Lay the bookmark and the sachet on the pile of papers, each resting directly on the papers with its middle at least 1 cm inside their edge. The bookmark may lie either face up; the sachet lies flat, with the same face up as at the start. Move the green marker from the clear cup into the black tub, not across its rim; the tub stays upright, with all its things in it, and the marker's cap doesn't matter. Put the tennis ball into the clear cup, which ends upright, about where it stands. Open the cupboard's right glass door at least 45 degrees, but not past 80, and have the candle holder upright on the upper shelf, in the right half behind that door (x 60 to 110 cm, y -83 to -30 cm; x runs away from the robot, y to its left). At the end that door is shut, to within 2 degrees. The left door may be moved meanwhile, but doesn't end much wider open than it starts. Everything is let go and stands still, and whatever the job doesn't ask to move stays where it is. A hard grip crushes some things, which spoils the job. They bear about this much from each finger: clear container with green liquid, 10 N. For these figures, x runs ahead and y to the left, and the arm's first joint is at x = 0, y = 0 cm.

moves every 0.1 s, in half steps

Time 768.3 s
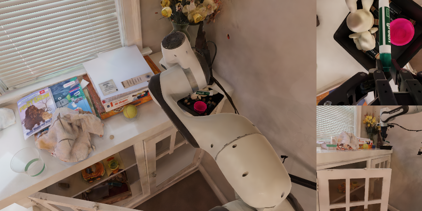C551 R536663401527592529504530405018e551614266

hold
hold
hold
hold
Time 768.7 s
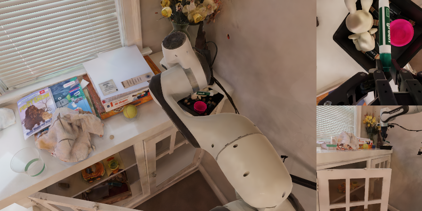C551 R537664401527592529503529404018e551613266

R498500504
R498500504
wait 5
R499520512500498504490
R497540524499498508490
R497554528499498508490
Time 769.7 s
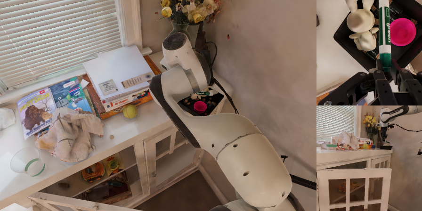C551 R536665402526592530504530405018e551614266

R495562528499498510490
R493562523499498508490
R492556517499498506490
R493552511
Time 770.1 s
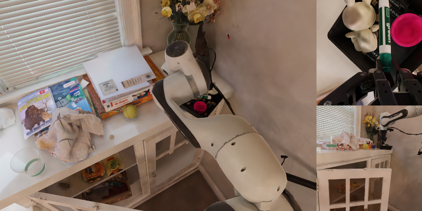C551 R537674404524593530504530405018e552617268

R493548507
R495534506
R498522504
R498510504
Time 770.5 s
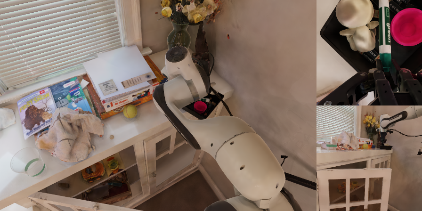C551 R536678404523593530504529405018e553618269

R498506504
R498504504500500502514
R500504504500500502509
R500504504500500502509
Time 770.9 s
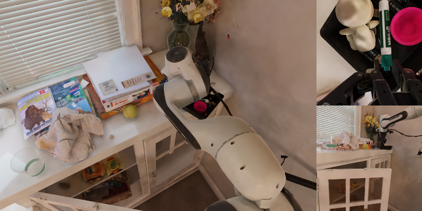C551 R536678404522593530504530405025e553618269

R500504504
R500504504
R500504504
R500502504
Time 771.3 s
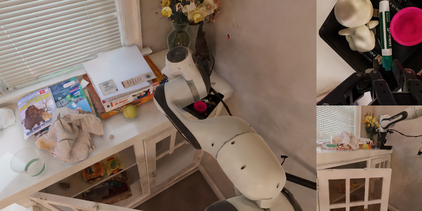C551 R536679404522593529504529404027e553618269

R500500504
R500498504
R500498504
hold
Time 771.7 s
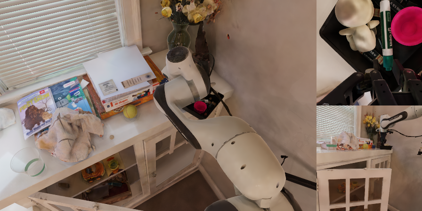C551 R536679405521593530503530405027e553618269

hold
hold
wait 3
R497476490
R494456479
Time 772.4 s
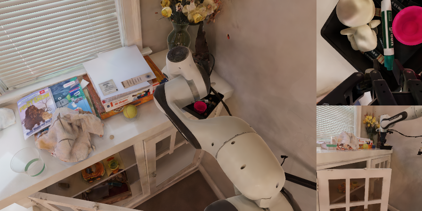C551 R535678405521593530503530405027e553618269

R492430461500504500500
R496412443498508500500
R502396408495526506500
R505390378495542511500
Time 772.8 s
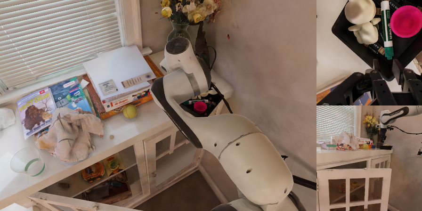C551 R533666402520593531497532405027e553613266

R485398362494554521540
R463408357495560528540
R417438374496558534540
R379466396498558538539
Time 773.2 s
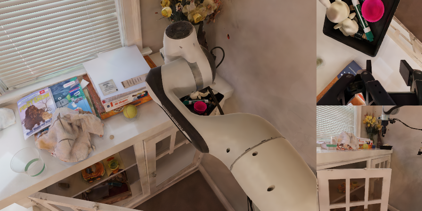C551 R526652390512595528471531409048e554602257

R350488415499554542530
R334500434503554545520
R332506452505554547511
R338510458507554547500
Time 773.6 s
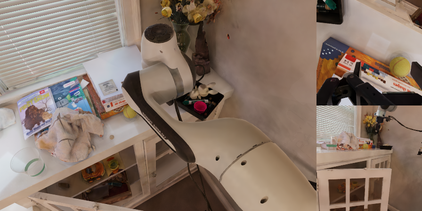C551 R495650381494595529440520423078e550598253

R364528471505554543500
R391544482504554539500
R428570496502554532500
R453588509503554528500
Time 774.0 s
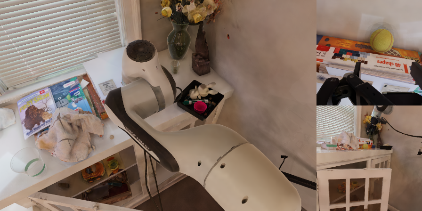C551 R477654380483592535421509439078e547598252

R478590518502546522500
R494584519500538514500
R507554513501526506500
R511528505502516502500
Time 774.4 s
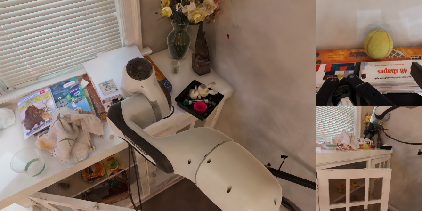C551 R473666383480590538411499455078e546601255

R512508497502510498500
R515502494502506496500
R515502494502506496500
R515502494502506496500
